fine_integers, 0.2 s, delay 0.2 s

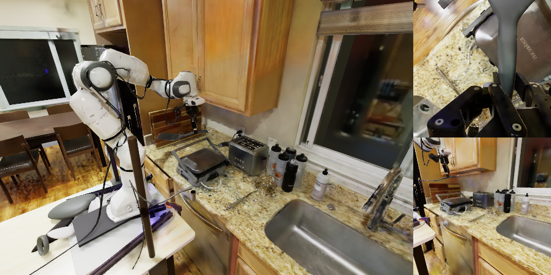R 413 23 618, 7 -11 -99, 65 76 -4, 23. Camera -226 -831 1089, 58 69 -44, 76 -65 0
41277,2308,61770,10432,28508,-1264,2296

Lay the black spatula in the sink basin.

41589,-5108,61341,11431,27426,-1743,59
